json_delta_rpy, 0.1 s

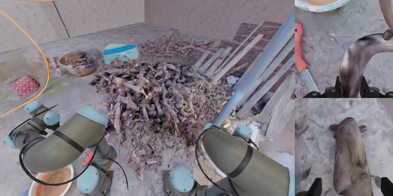R 203 -710 173, -2 -24 -97, -94 -32 10, 87. L 290 578 279, -5 -1 -100, 25 97 -2, 29. Camera -114 -67 1073, 70 0 -71, 0 -100 0

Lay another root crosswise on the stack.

{"right": {"grip": 1.00}, "left": {"position": {"x": -9.8, "y": -26.7, "z": 10.0}, "rotation": {"roll": -0.3, "pitch": 0.4, "yaw": -6.6}, "grip": 0.00}}
